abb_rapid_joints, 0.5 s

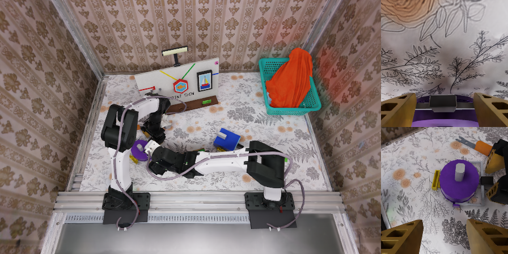R joints 75 107 70 -4 13 15, 150 181 120, 38 66 -64, 84 -53 -5, 43. L joints -23 119 82 -71 -7 20, 291 218 25, -26 23 -94, -66 -75 0, 57. Camera -165 4 949, 49 2 -87, 0 -100 -3
T_ROB_R: MoveAbsJ [75.4,107.1,69.9,-3.9,12.7,14.8], vmax, fine, tool0;
T_ROB_R: g_MoveTo 43.2;
T_ROB_L: MoveAbsJ [-23.3,119.5,82.1,-70.9,-7.3,20.0], vmax, fine, tool0;
T_ROB_L: g_MoveTo 56.5;

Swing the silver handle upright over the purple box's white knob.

T_ROB_R: g_MoveTo 44.3;
T_ROB_L: MoveAbsJ [-23.3,119.5,82.0,-70.9,-7.4,20.0], vmax, fine, tool0;
T_ROB_L: g_MoveTo 12.0;
